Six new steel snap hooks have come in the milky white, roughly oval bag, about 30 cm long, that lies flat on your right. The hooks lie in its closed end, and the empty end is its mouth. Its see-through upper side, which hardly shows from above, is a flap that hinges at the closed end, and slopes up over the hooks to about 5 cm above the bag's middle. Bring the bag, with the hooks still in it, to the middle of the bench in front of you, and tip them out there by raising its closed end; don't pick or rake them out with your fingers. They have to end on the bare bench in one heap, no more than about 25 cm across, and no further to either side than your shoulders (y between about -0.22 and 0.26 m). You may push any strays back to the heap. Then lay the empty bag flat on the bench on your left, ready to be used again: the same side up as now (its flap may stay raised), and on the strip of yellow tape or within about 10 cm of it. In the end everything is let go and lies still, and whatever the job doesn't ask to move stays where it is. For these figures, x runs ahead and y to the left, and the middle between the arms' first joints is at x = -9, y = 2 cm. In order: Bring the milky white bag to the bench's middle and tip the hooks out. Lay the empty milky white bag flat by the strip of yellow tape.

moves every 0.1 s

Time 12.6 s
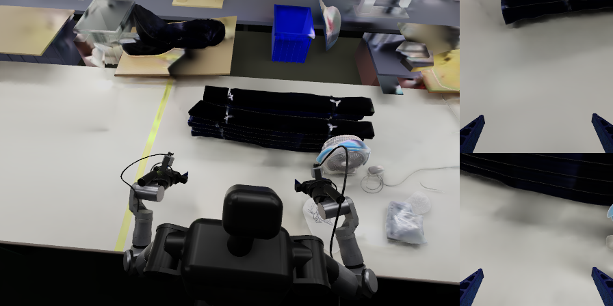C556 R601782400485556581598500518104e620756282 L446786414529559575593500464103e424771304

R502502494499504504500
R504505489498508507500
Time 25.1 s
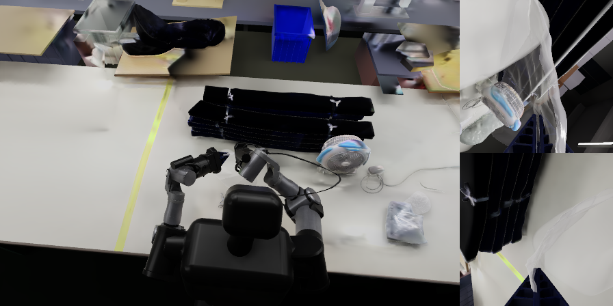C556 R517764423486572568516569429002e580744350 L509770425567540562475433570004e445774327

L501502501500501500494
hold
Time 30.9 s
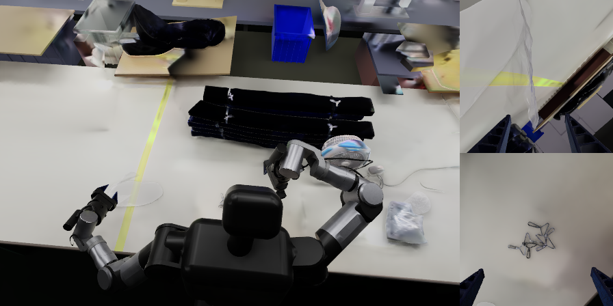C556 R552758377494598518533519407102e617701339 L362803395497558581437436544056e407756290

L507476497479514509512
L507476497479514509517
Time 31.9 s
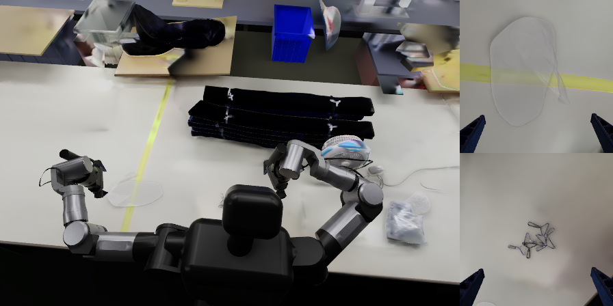C556 R552758377494598518533519407102e617701339 L364780392496595530482470594102e391718312

L502499500497502501500
L502503498
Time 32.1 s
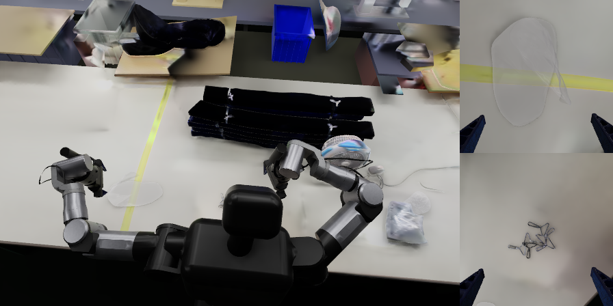C556 R552758377494598518533519407102e617701339 L364779392495596528484472595102e391717313

L502501499
L502501499
L502502499
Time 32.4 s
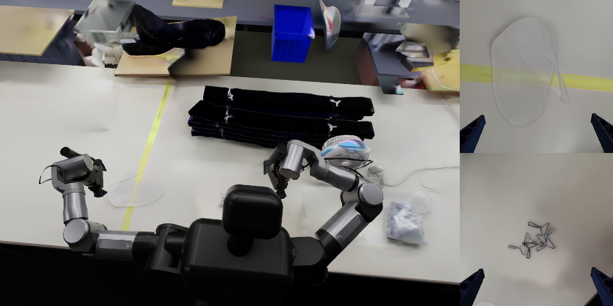C556 R552758377494598518533519407102e617701339 L364779392495596528484472595102e391717313

L501502499
hold
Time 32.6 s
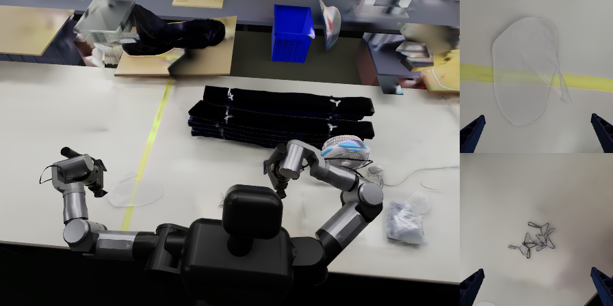C556 R552758377494598518533519407102e617701339 L364779392495596527484472595102e391717313

hold
hold
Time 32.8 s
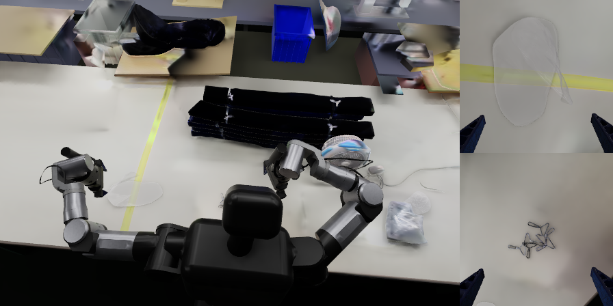C556 R552758377494598518533519407102e617701339 L364779391495596527484472595102e391717313

hold
hold
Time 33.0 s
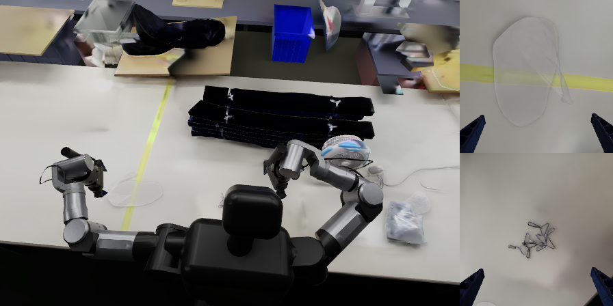C556 R552758377494598518533519407102e617701339 L364779391495596527484472595102e391717313

hold
hold
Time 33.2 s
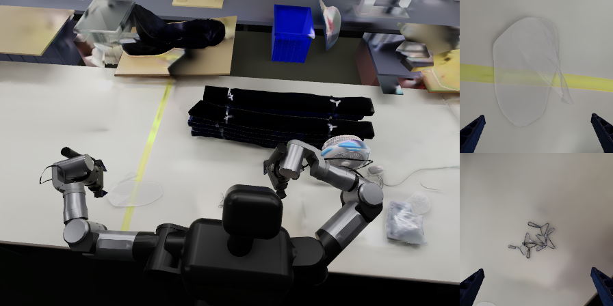C556 R552758377494598518533519407102e617701339 L364779391495596527484472595102e391717313

hold
hold
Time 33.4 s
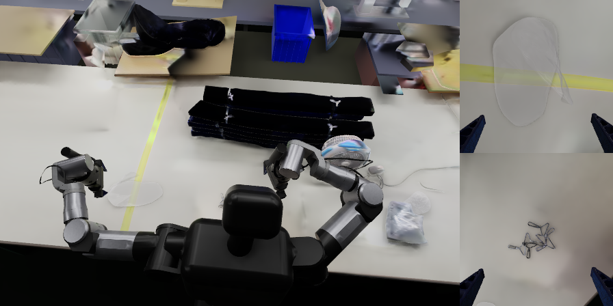C556 R552758377494598518533519407102e617701339 L364779391495596527484472595102e391717313

hold
hold
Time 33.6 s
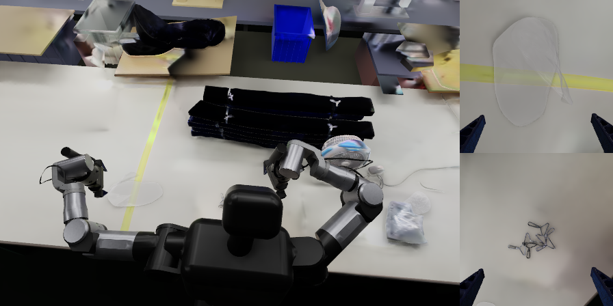C556 R552758377494598518533519407102e617701339 L364779391495596527484472595102e391717313

hold
hold
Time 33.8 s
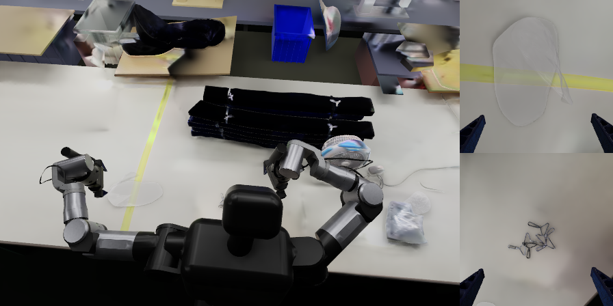C556 R552758377494598518533519407102e617701339 L364779391495596527484472595102e391717313

done
